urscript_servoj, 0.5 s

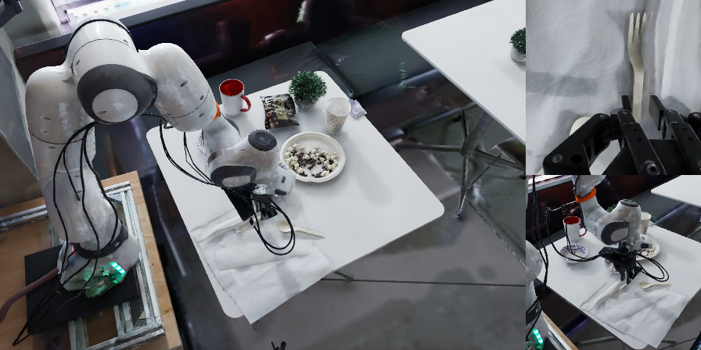R joints 6 16 -8 -148 7 164 -16, 436 -23 39, 0 0 -100, -16 99 0, 28. Camera 219 -604 1115, 21 54 -82, 93 -36 0
servoj([0.1131, 0.2728, -0.1422, -2.5842, 0.1244, 2.8596, -0.2834])
rq_move(175)

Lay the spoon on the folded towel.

servoj([0.1178, 0.2514, -0.2296, -2.4420, 0.1222, 2.6921, -0.0275])
rq_move(150)
